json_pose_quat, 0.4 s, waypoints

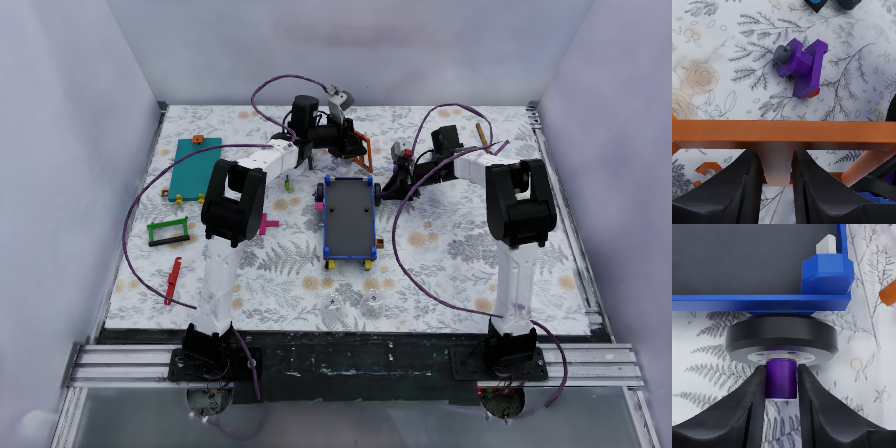R 420 -87 46, 0 93 -38, 100 -1 -1, 17. L 529 -24 94, 35 -88 -33, -79 -47 41, 14. Camera -194 36 937, 50 1 -86, 0 -100 -1
{"right": {"position": [0.420, -0.087, 0.046], "rotation": [0.395, -0.591, -0.584, -0.393], "gripper": 0.017}, "left": {"position": [0.529, -0.024, 0.094], "rotation": [0.423, 0.759, -0.296, 0.397], "gripper": 0.014}}

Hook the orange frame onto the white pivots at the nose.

{"right": {"position": [0.420, -0.089, 0.042], "rotation": [0.390, -0.600, -0.585, -0.382], "gripper": 0.000}, "left": {"position": [0.544, -0.001, 0.131], "rotation": [0.422, 0.810, -0.111, 0.391], "gripper": 0.000}}
